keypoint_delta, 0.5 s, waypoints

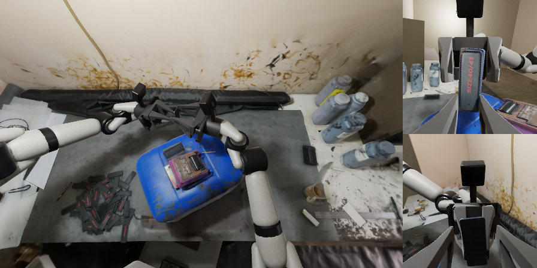R -71 448 279, -93 0 38, 37 10 92, 45. L -86 479 282, 92 -20 -35, -37 -10 -92, 21. Base. Camera 822, 0 90 43, 100 0 0

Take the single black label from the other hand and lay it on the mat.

R498502500512503530488497470 L499500500505502511497499492 B500500500
